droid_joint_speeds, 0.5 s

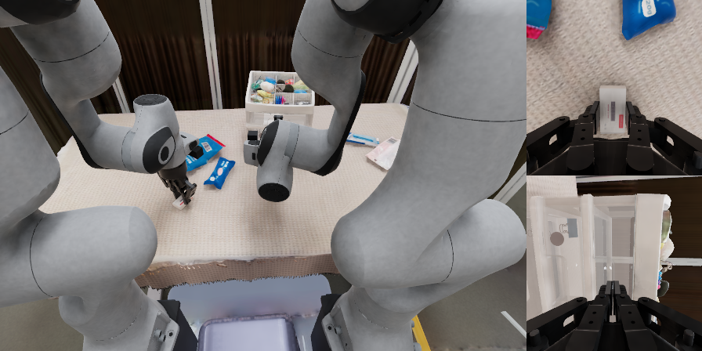R joints 6 15 23 -151 -144 107 31, 535 -94 161, 98 -11 -14, 14 -2 99, 1. L joints 10 7 -15 -161 8 168 -23, 362 203 30, 0 0 -100, -57 -82 0, 28. Camera -208 -22 695, 70 -2 -72, -4 -100 0

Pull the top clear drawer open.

[0.03, -0.01, -0.02, 0.00, 0.00, 0.00, 0.01, 1.00, -0.21, -0.34, 0.04, 0.18, -0.23, -0.51, 0.85, 1.00]
